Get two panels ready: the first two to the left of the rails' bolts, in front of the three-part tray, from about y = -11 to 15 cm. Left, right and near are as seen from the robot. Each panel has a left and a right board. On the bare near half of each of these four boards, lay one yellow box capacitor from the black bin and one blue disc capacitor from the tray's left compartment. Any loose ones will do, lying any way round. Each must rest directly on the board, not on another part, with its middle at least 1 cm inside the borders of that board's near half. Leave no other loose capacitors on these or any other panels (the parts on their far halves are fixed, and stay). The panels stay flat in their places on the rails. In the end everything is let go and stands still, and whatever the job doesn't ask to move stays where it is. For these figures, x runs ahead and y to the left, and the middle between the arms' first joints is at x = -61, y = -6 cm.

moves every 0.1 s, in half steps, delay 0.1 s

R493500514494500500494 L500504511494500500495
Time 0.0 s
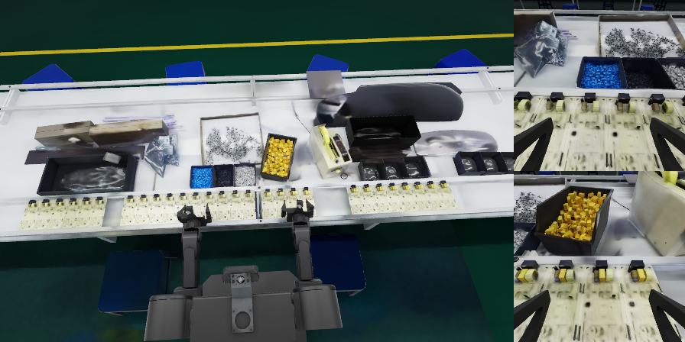C565 R544804357497538592600498504100e558799239 L428801351495536593600498506099e423800232

R483500528489500500494 L498506523487502501495
R471488555485500499478 L496502545482502502482
R456488571480500501482 L495500560478502501486
R452488565484498503491 L495502554482504502493
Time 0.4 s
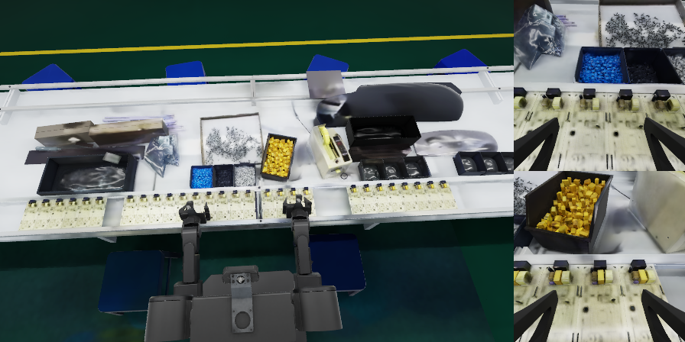C565 R541804366499552586600498502073e556799250 L428803358496551586600498505079e422800241

R454494562482498502484 L494506551482504502487
R458504561477500500483 L494516551474504501487
R457498563480500501491 L498508552478504501493
R455492569482498502487 L495504554480504501486
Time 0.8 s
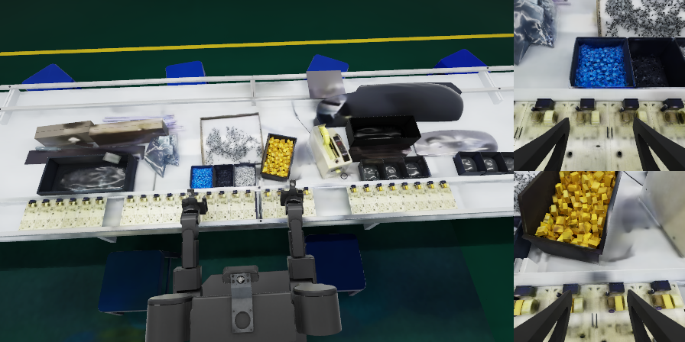C565 R535804377500564577600499501053e551797267 L428805366498564576600499503062e421798255

R460504566477498500486 L495516549474504501486
R463506565478498501492 L494514551478504502492
R462500569480498501492e487462591 L494510551480504503490
R463508570478500501492e489454594 L494518545476502502490
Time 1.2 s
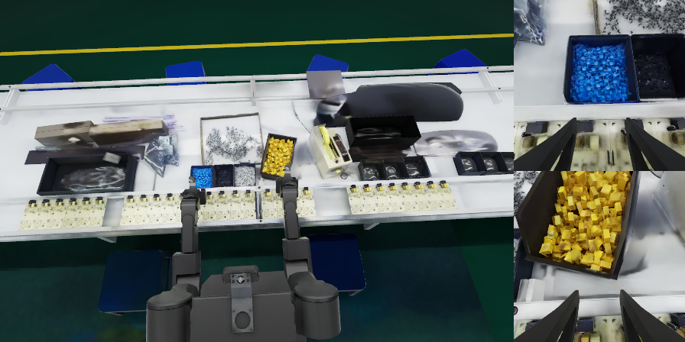C565 R530804389500575566600500500035e548791285 L427808374499577564600500501042e419794269

R465508570479498499495 L493516547476502502495
R472508571479498499491 L493514547477504500491
R466512564478498501491 L495514543477504500491
R465512555480498501500 L491516537478502502495
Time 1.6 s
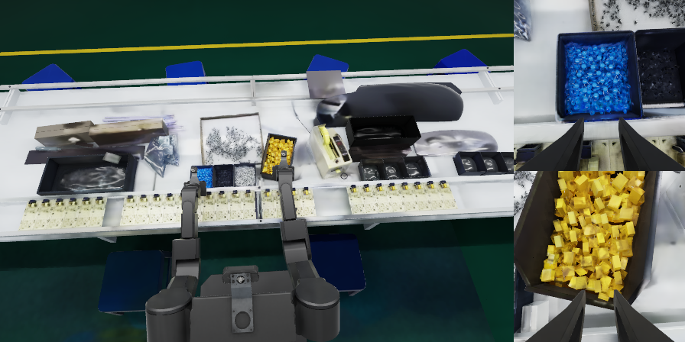C565 R527805403501583555600499499023e546782300 L427811382501586551600499499029e418789280

R471510538487496501500 L492510527485502501500
R478510526489498500500 L492512527485502501491
R480510518491498501500e498468533 L492514527482502502491
R478504519493496502500e499468532 L491510529484500503495
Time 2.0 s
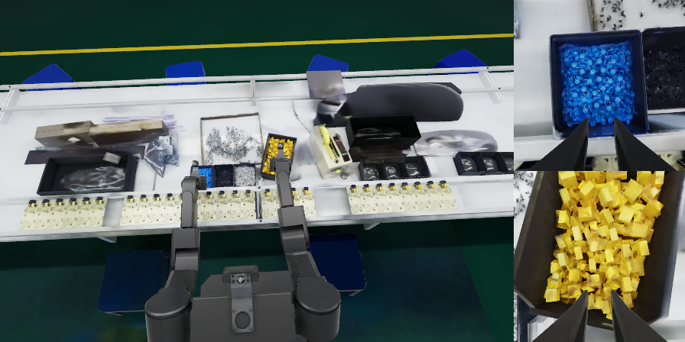C565 R524807407499587548600502499023e544775308 L427813387501591541600499498020e418783289

R488496521497496497500 L493506525487500501500
R496498518497500497500 L496510518489502502500
R497500509 L497506514493502502500
R496500505 L497504514493502502500
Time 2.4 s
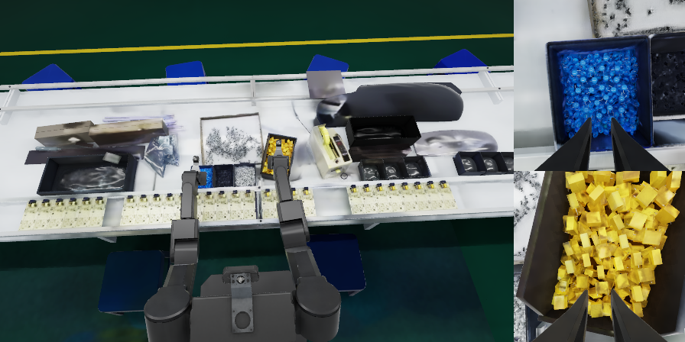C565 R524807410500589546600501499023e544772311 L426815390501594534600500497020e418779295

R494496504 L496504516491502501500
R494496504 L497500520491500501500
R494494504 L496500516494500500500
R494494504e506492507 L499500508
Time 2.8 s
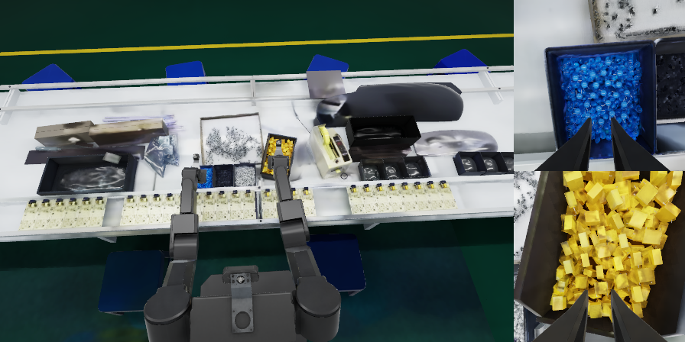C565 R524807410501589546600500498023e544771312 L426815392501595530600500497020e418776298

R492494504e506492507
R500496504 L500498504
R507500503 L500498504
R504502500 L500498504
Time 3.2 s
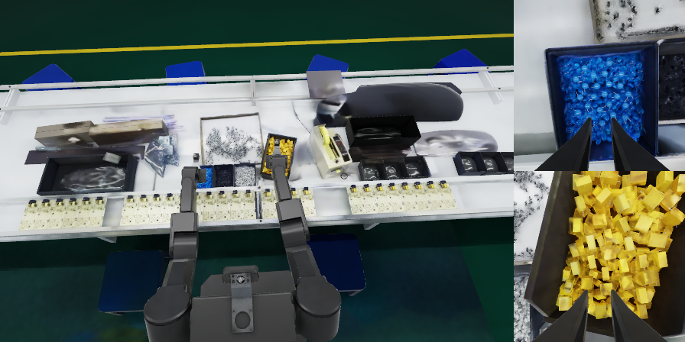C565 R522806410500588547600500500023e544771312 L426816392501596529600500497020e417775299

R504500500 L500496504
R504500500 L500496504
R504500501
R504500501
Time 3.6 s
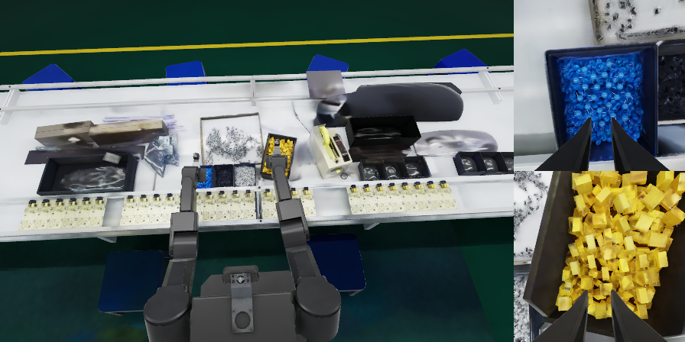C565 R522806410500588547600500500023e544770312 L426816392501596529600500497020e417775299

R504500500
hold
hold
hold
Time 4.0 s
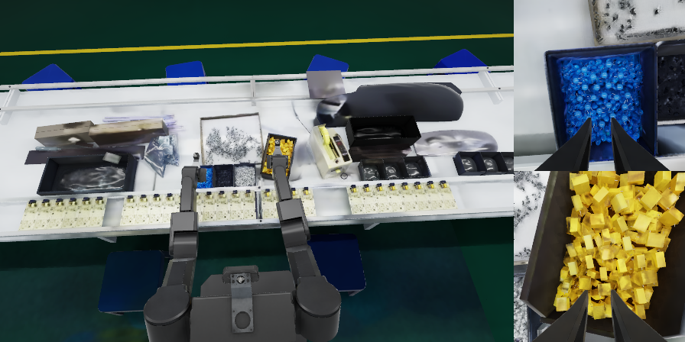C565 R522807410500588547600500500023e544770312 L426816392501596529600500497020e418775300

hold
R497500503502496501500 L504500508503494499500
R495500509504490501500 L509500516504488495500
R494502515508484501495 L522502532509480488495
R497502520511482500495 L530502539512476485495
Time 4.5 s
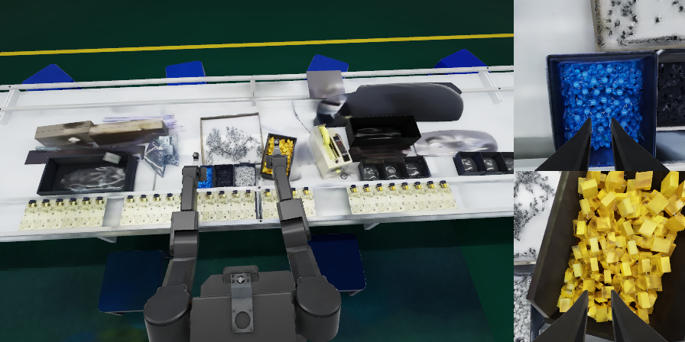C565 R521806412495586551600501508019e545770313 L428815397502594535600495507016e420774302

R500504511507488498500 L523504524504484489500
R498508512504490500500 L517510517503484491500
R494514517504488500500 L509512521506480489500
R496516516503490499500 L515512516506482489500
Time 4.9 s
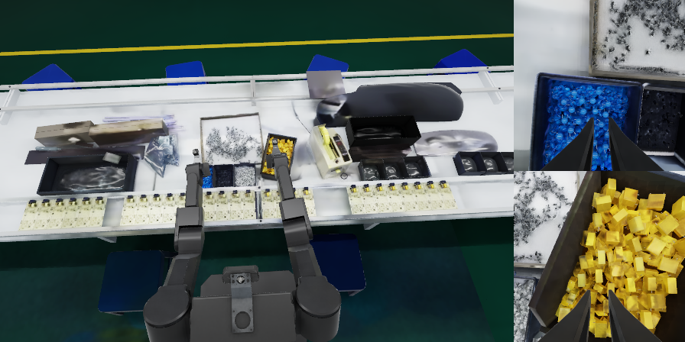C565 R519808416490583555598500517018e547769314 L430817402503592540597488519015e424772304

R503514510 L515514510501492492500
R504516506 L511516504495498496500
R500516504 L500516504
R499514504 L502514505496500499500
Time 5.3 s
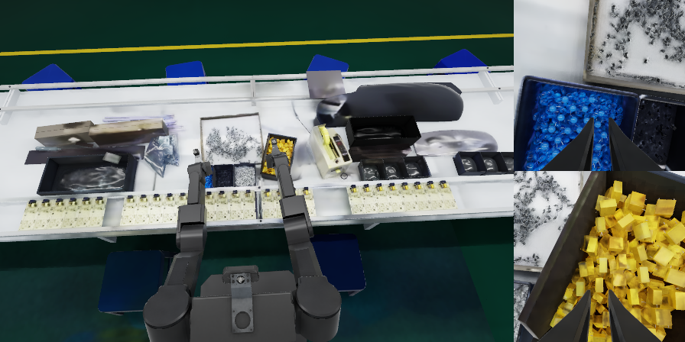C565 R520810417490583555598500518018e547767315 L432819404504592540597486522015e426770306

R496510505 L503516503
R494510504 L504516501494500498500
R493506502 L504510500
R492502499 L502502501
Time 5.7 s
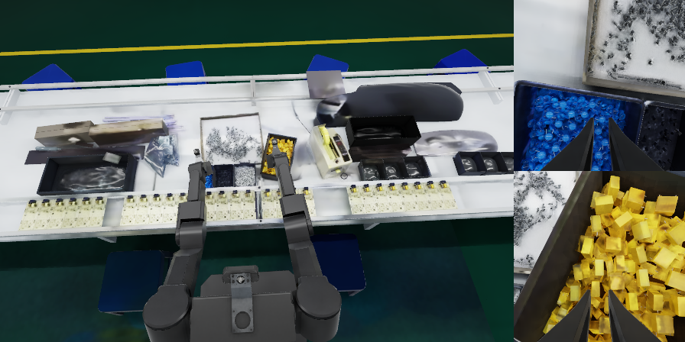C565 R520812418490583555598500518018e547766316 L432821404504593537597487522015e425768308

R490500498
R490500498
R489500500
R489498500
R494500500
R496498500
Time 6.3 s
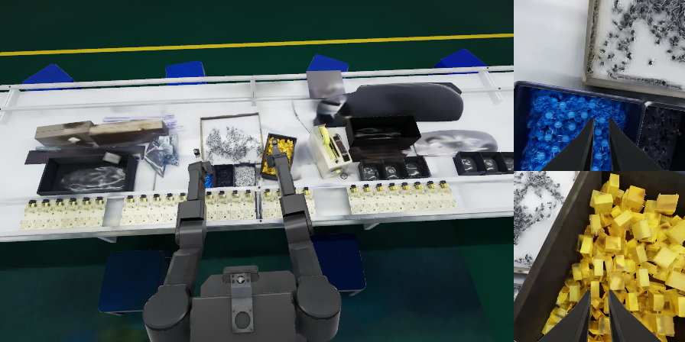C565 R520812418490583555598500518018e547765317 L432821404505593537597486522015e425767309

hold
R496500500
R496498500
R496500500
R496500499
R496500499
R496500499
R496500499
R492512504 L503510499
R487522506 L505518498
R489528502 L506524496
R496528500 L504522495
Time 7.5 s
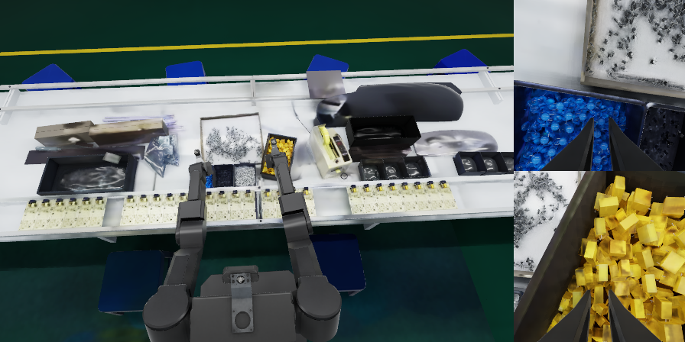C565 R518814419490582556598500518018e546763318 L433824404505593537597486522015e426767309

R503522499 L501516496
R503520497 L500510500
R501512498 L500508500
R500504500 L501508496
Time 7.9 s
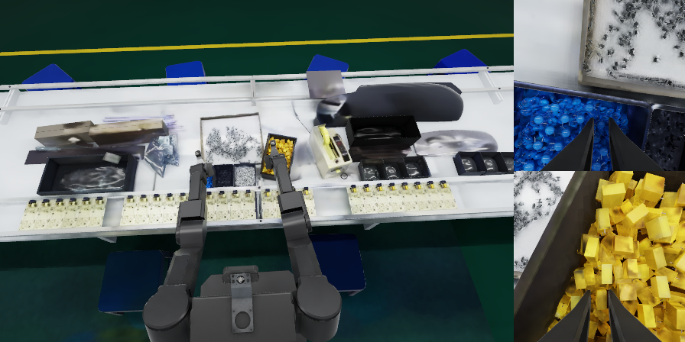C565 R518818419490583555598500518018e545762319 L433825404505593537597486522015e426767309

L500506496
L500506496
L500508496
R502500501500500500491 L500506496500500500486
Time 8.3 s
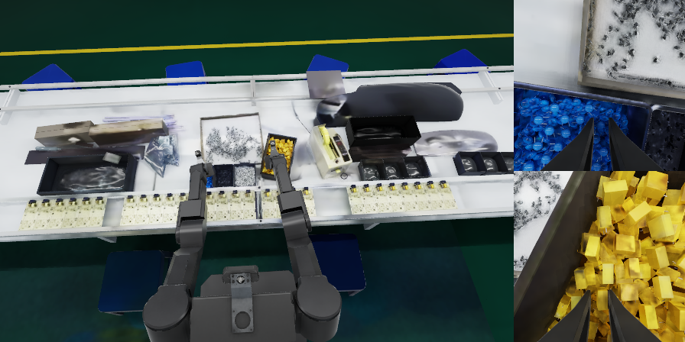C565 R518817419490583555598500518015e545762319 L433825404505593537597486522011e426766310

R500500500500500500491 L500506496500500500486
L501504498500500500495
L499504497500500500495
L501502498500500500495
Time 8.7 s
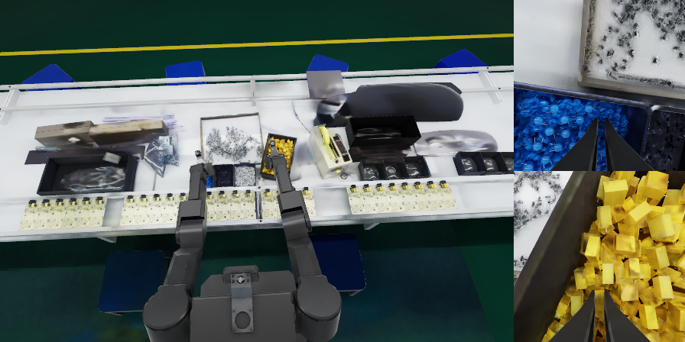C565 R518817419490583554598500518008e545762319 L433825404505593537597486522007e426767309

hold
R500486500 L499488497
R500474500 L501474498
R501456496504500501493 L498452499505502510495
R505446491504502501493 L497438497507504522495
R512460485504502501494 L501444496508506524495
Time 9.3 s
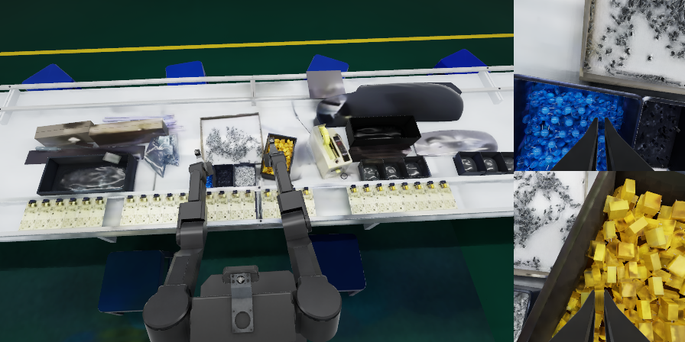C565 R516808418489583554598500519008e545764318 L432818402499593537597493521003e427770307

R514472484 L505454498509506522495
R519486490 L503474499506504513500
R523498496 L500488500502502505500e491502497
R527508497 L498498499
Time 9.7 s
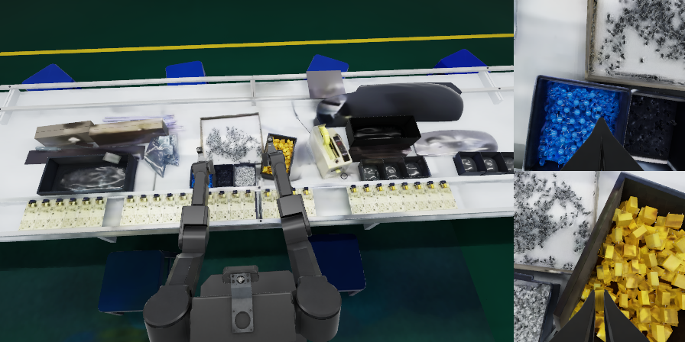C565 R514804417488582555598500520008e545766316 L434813402494592540598498519000e427772305

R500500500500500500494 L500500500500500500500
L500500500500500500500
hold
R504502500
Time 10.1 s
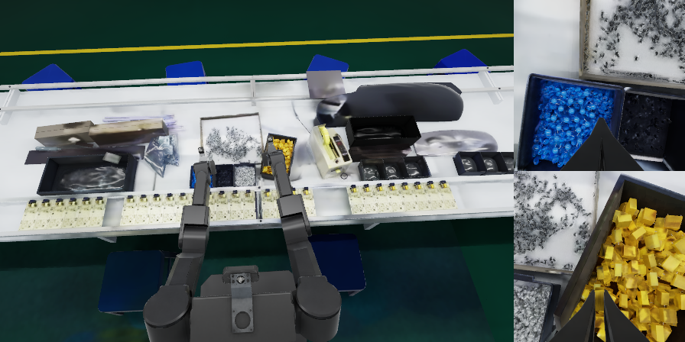C565 R514804417488582555598500520008e545766316 L435813402495592539598498519000e427772306

R503502499 L494500500
L491502501501506498514
L488506504500510494508
L475516504500514487514
L468520505499518487506
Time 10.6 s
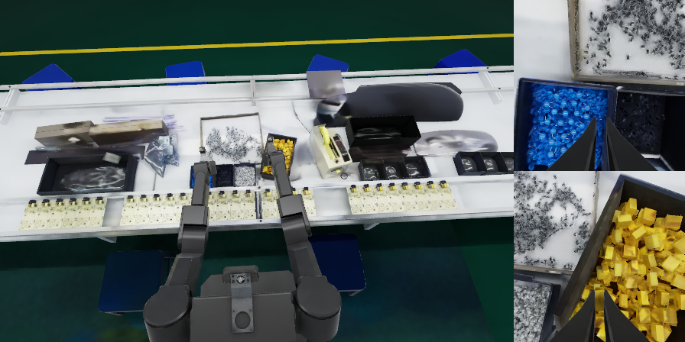C565 R514804417488582555598500520008e545766316 L436816402506591540599490507012e425771305

L464516504498510493505
L476508506497502497500
L491498514
L493498514498498499500
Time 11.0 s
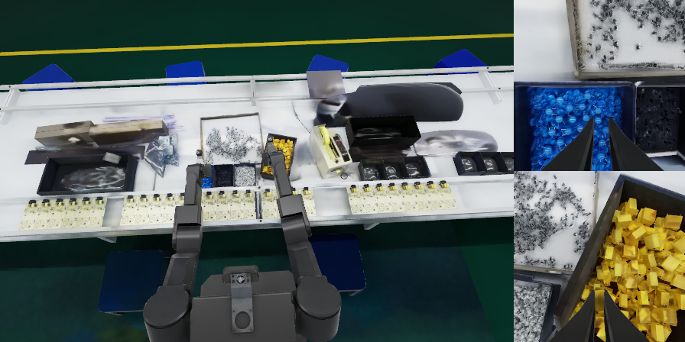C565 R514804417488582555598500520008e545766316 L432820402509592538599488505015e421770306

L494504511
L495506509498500499500
L495504507
L495496509
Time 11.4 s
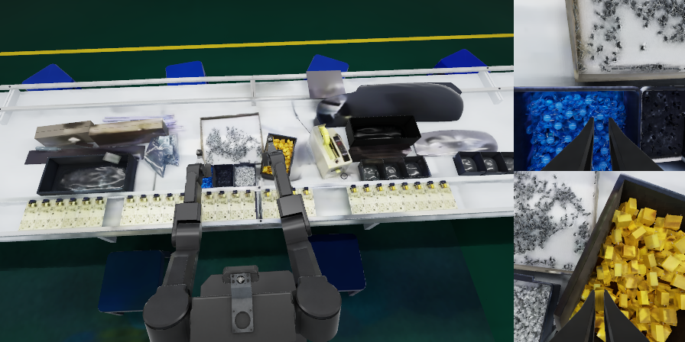C565 R514804417488582555598500520008e545766316 L432823402509593536599488505015e421768307

L497488509
L496484511
L496484511
L496484511
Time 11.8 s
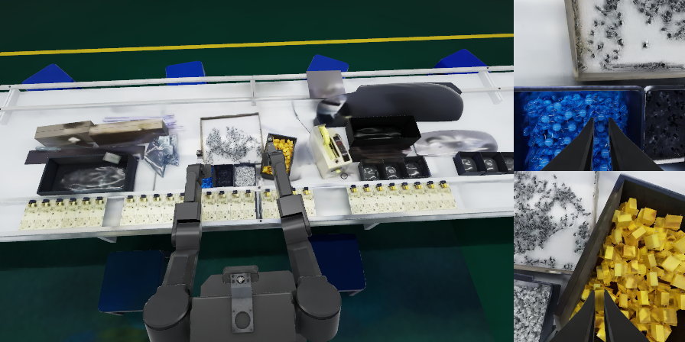C565 R514804417488582555598500520008e545766316 L432823403509593536599488505015e421767308

L495488507
L497496503
hold
hold
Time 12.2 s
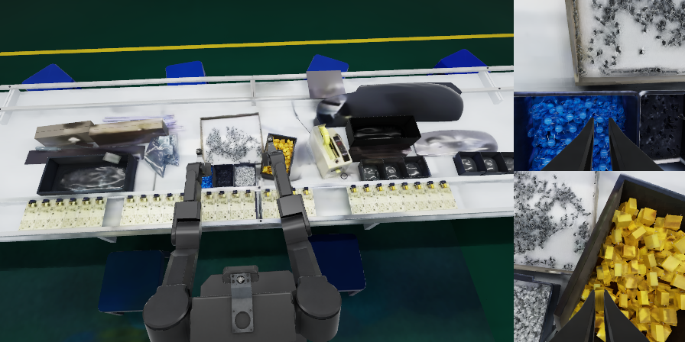C565 R514804417488582555598500520008e545766316 L432821404509593536599488505015e421767308

hold
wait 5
L501510498
L503518497
L504524495
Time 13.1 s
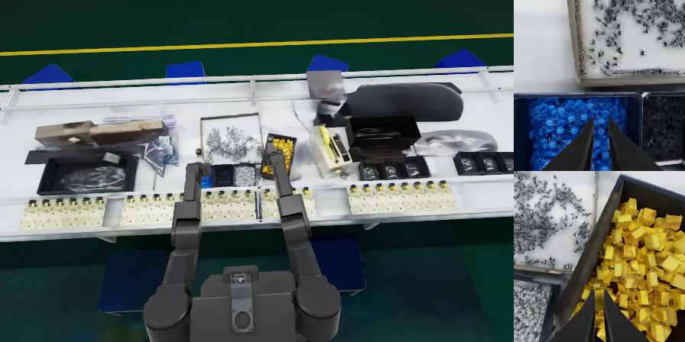C565 R514804417488582555598500520008e545766316 L432822404509592537599488505015e421766309

L506524496
L506518496
L505512498
L507508498
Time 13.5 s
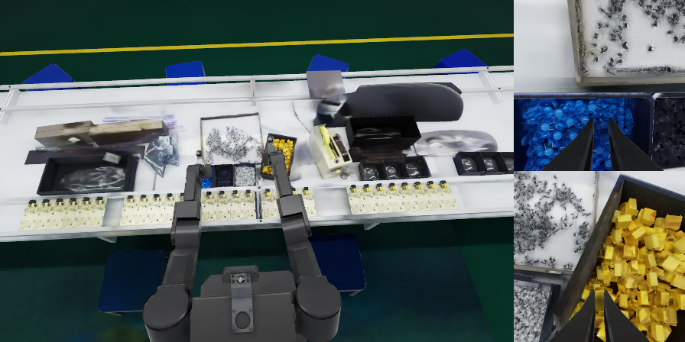C565 R514804417488582555598500520008e545766316 L431825404509592537599488505015e421766309

L506508496
L506506496497502501486
L508506496497502501486
L508506496497502501495
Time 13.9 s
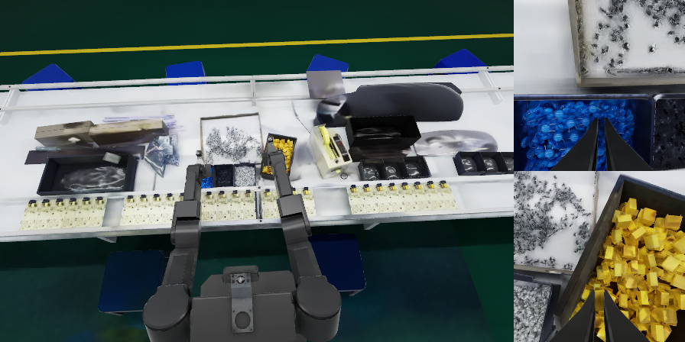C565 R514804417488582555598500520008e545766316 L431825404509593537599488505007e421765309

L503504497497500501495
L503504497498500499495
L505490498
L503476499
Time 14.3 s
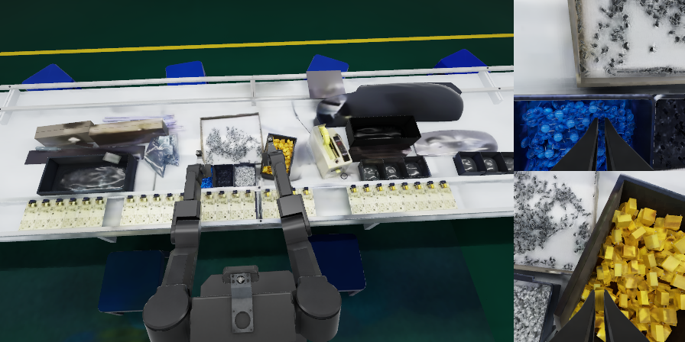C565 R514804417488582555598500520008e545766316 L431825403509593535599488505007e421766309

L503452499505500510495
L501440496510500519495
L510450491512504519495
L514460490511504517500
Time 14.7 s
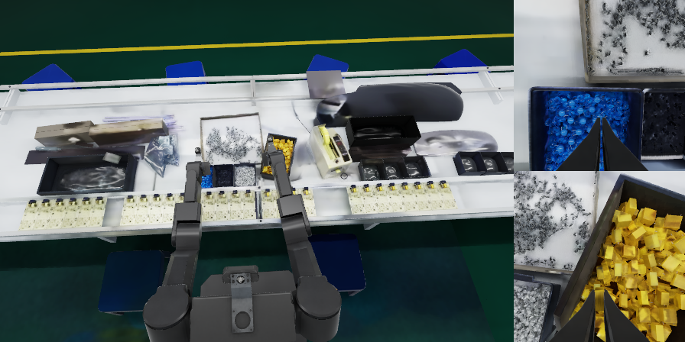C565 R514804417488582555598500520008e545766316 L430815402500592538600498506000e421769306

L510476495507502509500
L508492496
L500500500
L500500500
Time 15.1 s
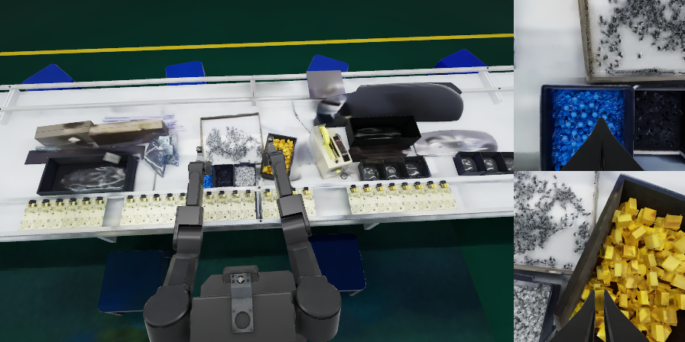C565 R514804417488582555598500520008e545766316 L431812402498592540600500505001e422771305

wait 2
L492506493497498503514
L483508489493496506506
L466512483487492512508
L456516480482490515500
L459510485487492512500
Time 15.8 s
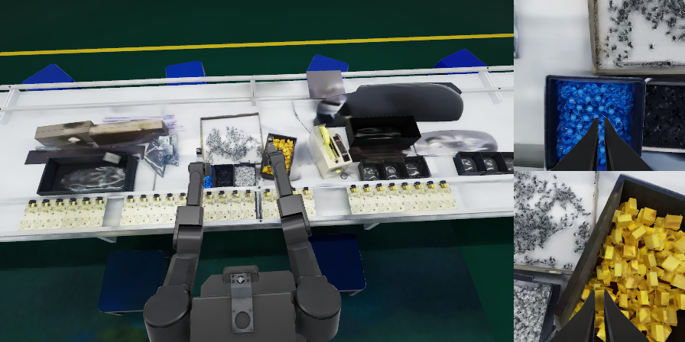C565 R514804417488582555598500520008e545766316 L427816398491595531599506509008e422770305

L462502494490492509507
L469504497490494509507
L473506498490494509500
L475504497493496508500
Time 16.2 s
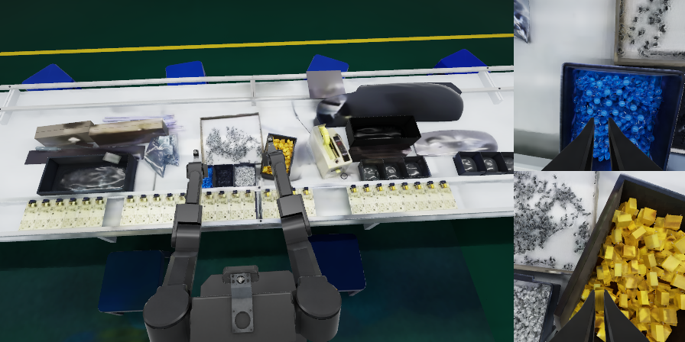C565 R514804417488582555598500520008e545766316 L422819397485596523598512513014e421768307

L484506498496498505500
L487508501497498503500
L488508504
L489506507497498501500
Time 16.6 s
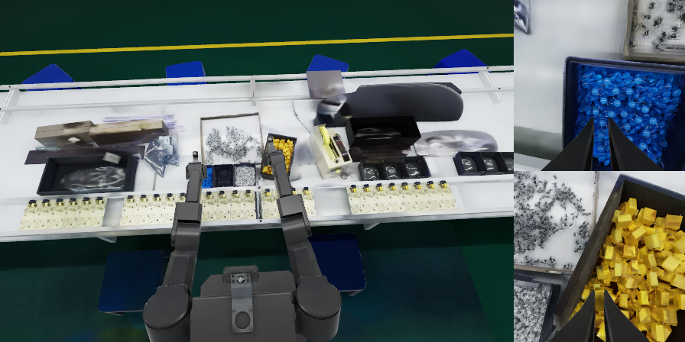C565 R514804417488582555598500520008e545766316 L421821396484596521598514513014e420767308

L492504505
L494498504
L499494504
L498492506
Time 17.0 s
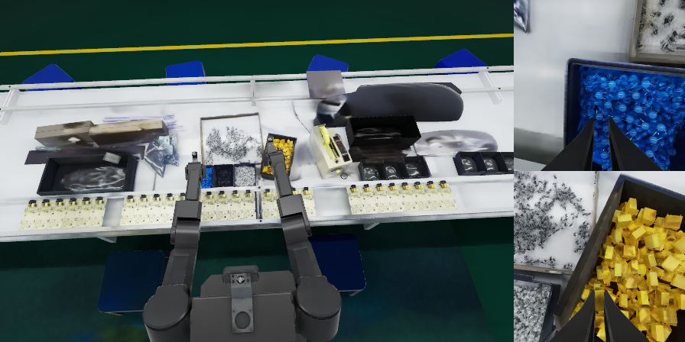C565 R514804417488582555598500520008e545766316 L420823396483597519598514514014e420765309

L498492506
L499492504
L500492504
L500494504
L499496504
L499496502
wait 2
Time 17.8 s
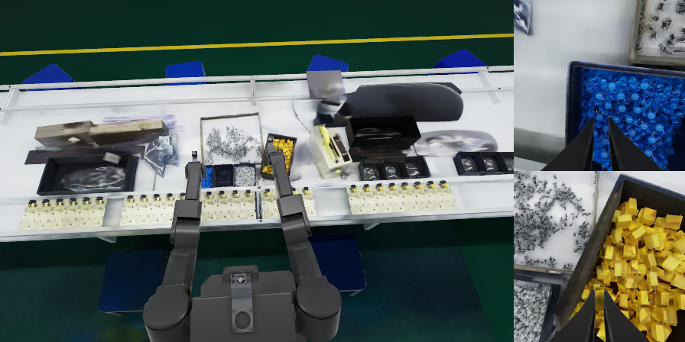C565 R514804417488582555598500520008e545766316 L420822397483597520598514514014e420765310

hold
L496506499
L494512498
L493516497
L493520495
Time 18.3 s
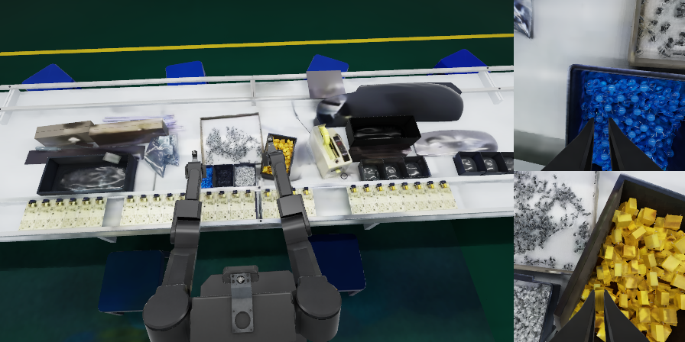C565 R514804417488582555598500520008e545766316 L419823397483596521598514514014e420765310

L493518495
L495510496
L496508499
L496510499
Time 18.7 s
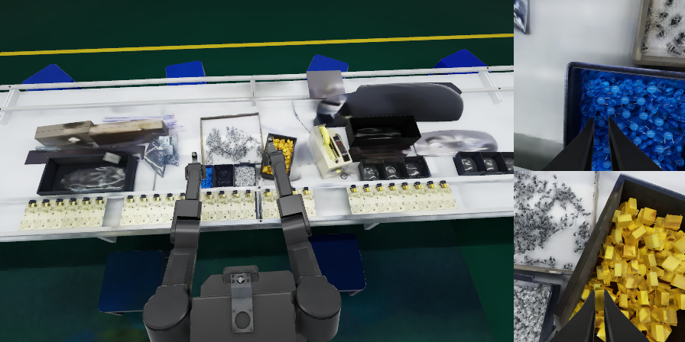C565 R514804417488582555598500520008e545766316 L419825397482596521598515514014e420764310

L499508497
L499506497
L499506497
L500506496
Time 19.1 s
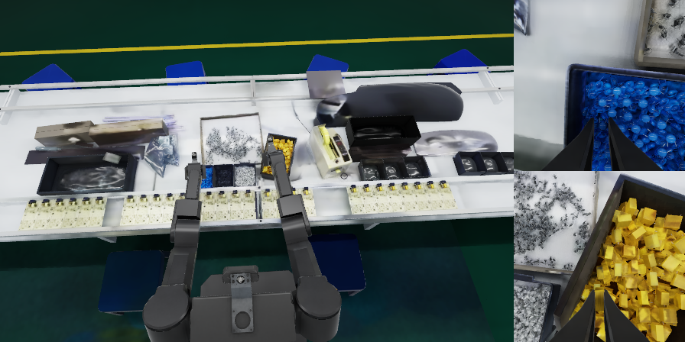C565 R514804417488582555598500520008e545766316 L418825397482596521598515514014e420764311

L500506496
L501504496
L500504496
L501504498
L501504498
L500504496
L500504496
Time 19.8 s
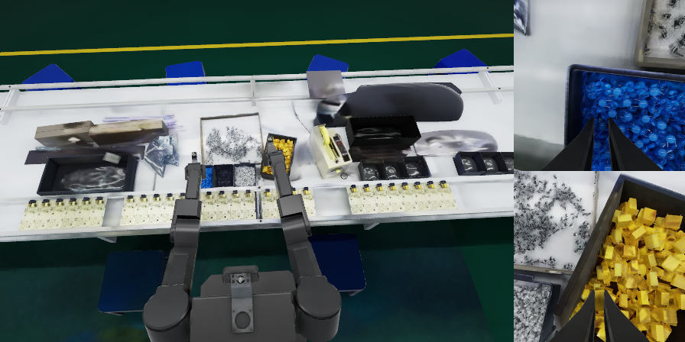C565 R514804417488582555598500520008e545766316 L418825397482596520598515514014e420763311

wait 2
L500502500
L501504498
L501504496498500499486
L501502498500500500486
L500502500500500500495
L500502500500502500494
